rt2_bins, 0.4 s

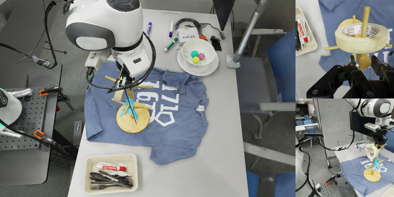R 570 -28 341, -2 1 -100, 32 95 0, 37. Camera 597 -419 997, 4 44 -90, 100 -7 1

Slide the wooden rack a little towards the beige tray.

0 128 128 128 127 128 128 254
